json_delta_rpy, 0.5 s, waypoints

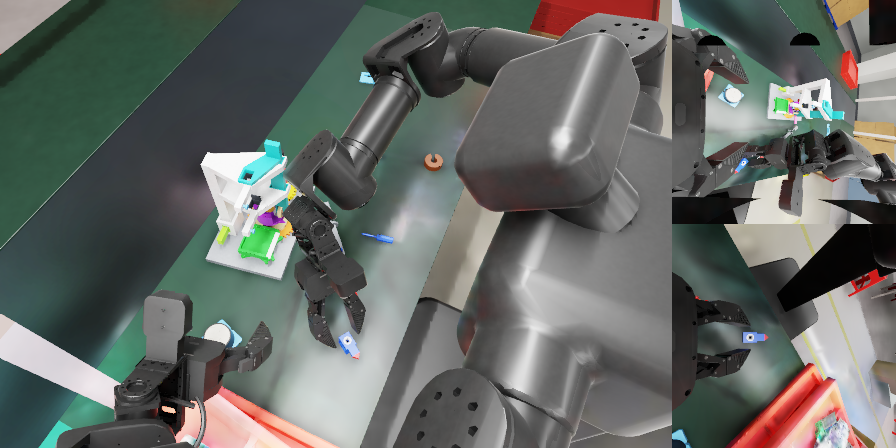R 222 66 34, -43 25 -87, 50 86 0, 47. L 367 176 192, 22 -67 -71, -95 -31 0, 108. Camera 101 321 886, 25 -46 -85, -88 -47 0

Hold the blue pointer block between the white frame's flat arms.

{"right": {"position": {"x": -5.8, "y": 3.6, "z": -11.8}, "grip": 0.44}, "left": {"position": {"x": 0.0, "y": 0.1, "z": -0.1}}}
